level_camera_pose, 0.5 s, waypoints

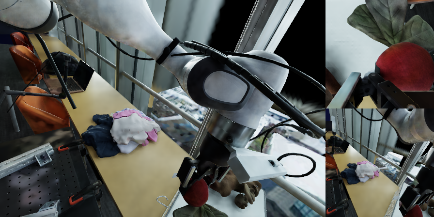R 154 338 184, -16 97 -21, -92 -22 -32, 70. Camera 578, 11 51 86, 98 -21 0
R538584296484597479408478468070

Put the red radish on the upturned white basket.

R555591292484596479411476462030
